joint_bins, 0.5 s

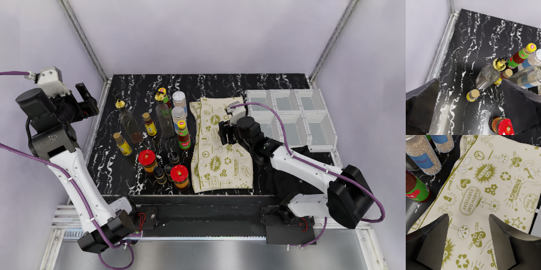R joints 42 72 43 3 11 8, 303 -70 170, 79 44 -43, 47 -88 -4, 57. L joints 32 58 84 -47 21 3, 266 409 388, 92 17 -34, 21 -97 9, 86. Camera -189 13 951, 51 1 -86, 0 -100 -1

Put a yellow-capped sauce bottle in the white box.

147 154 146 141 108 113 167 174 169 198 81 190 170 255
